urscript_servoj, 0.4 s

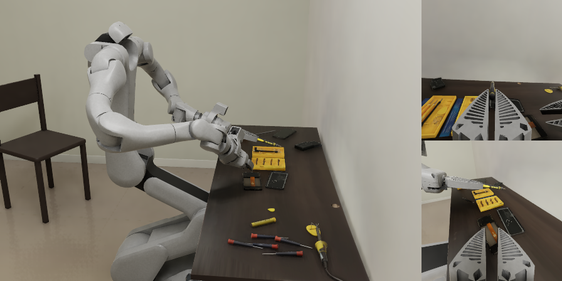R joints -69 -67 -30 -115 43 -30 36, 499 -84 89, 32 72 -61, 91 -41 0, 31. L joints 73 62 63 -137 -51 -6 60, 524 91 147, 95 -16 -25, -14 -98 13, 14. Camera 533 -1767 811, -10 93 -34, 99 10 0
servoj([-1.2069, -1.1634, -0.5231, -2.0155, 0.7448, -0.5230, 0.6349]) # right
rq_move(190) # right
servoj([1.2790, 1.0766, 1.1027, -2.3975, -0.8878, -0.1041, 1.0401]) # left
rq_move(224) # left

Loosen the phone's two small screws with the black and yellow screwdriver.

rq_move(187) # right
servoj([1.5759, 1.0048, 0.7905, -2.2292, -0.8138, -0.0359, 0.9428]) # left
rq_move(255) # left
